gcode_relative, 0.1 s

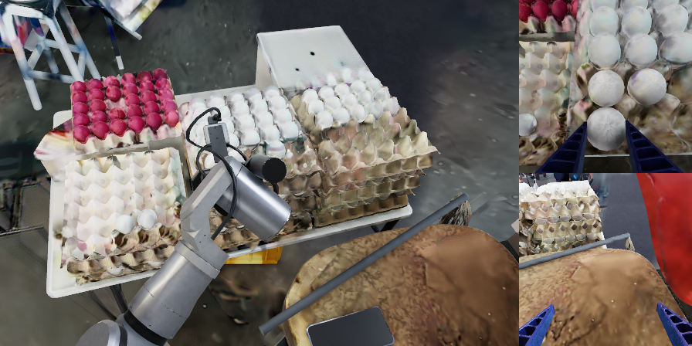R 334 -318 272, 92 26 -29, 26 -97 -3, 103. L 600 328 284, 66 28 -70, 39 -92 0, 40. Camera 126 224 953, 60 2 -80, 12 -99 6

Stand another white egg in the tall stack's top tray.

T2 G91 G1 X-0.1 Y0.2 Z1.4 A0.0 B0.0 C0.0 S49.9
